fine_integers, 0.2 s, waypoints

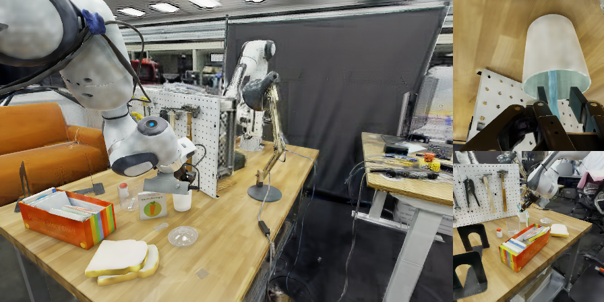R 740 31 99, 58 24 -78, -39 92 0, 30. Camera 161 -475 481, 83 46 -31, 50 -87 4
73953,3138,9916,-4888,24269,1723,3032

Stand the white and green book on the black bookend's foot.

73850,3021,10196,-4889,24269,1724,2953
